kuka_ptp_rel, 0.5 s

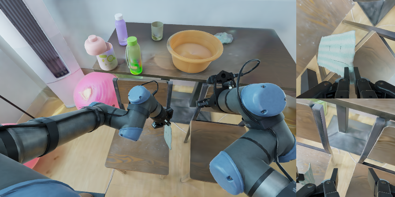R joints -53 -66 -135 -38 77 18, 444 -208 400, 54 12 -83, 24 -97 2, 48. L joints -105 -100 -127 -30 68 -59, 413 -57 237, 10 -41 -90, 63 -68 38, 9. Camera 74 -9 923, 58 8 -81, 9 -100 -4

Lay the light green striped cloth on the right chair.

R: PTP_REL {A1 13.12, A2 -8.23, A3 -14.45, A4 25.76, A5 -2.83, A6 2.38}
L: GRIP(0.0)
